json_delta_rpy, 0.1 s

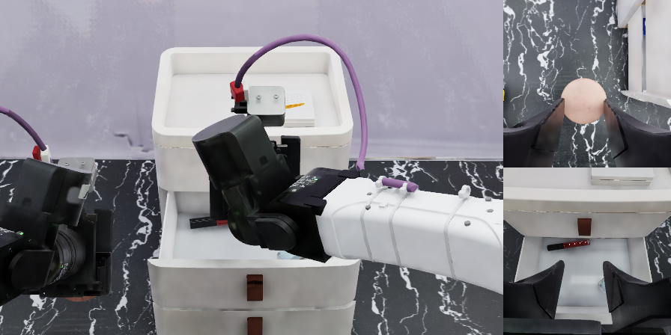R 403 -4 213, 94 0 -35, 1 -100 2, 55. L 329 214 132, 76 0 -65, 1 -100 0, 53. Camera -241 5 737, 80 -1 -60, 0 -100 1

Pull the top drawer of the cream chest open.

{"right": {"position": {"x": 11.2, "y": -0.6, "z": -3.1}, "rotation": {"roll": 0.2, "pitch": -0.1, "yaw": 0.0}, "grip": 0.59}, "left": {"grip": 0.52}}
